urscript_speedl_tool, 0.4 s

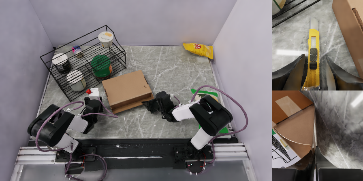R 74 933 473, -44 64 64, 23 76 -60, 2. L -220 941 473, -10 43 90, 99 3 10, 41. Camera 963, 2 86 51, 100 -2 0

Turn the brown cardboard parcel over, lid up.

speedl(in_tool([0.000, 0.000, 0.000, 0.00, 0.00, 0.00]), a=5) # right
rq_move(255) # right
speedl(in_tool([0.000, 0.001, 0.000, 0.00, 0.00, 0.00]), a=5) # left
rq_move(131) # left
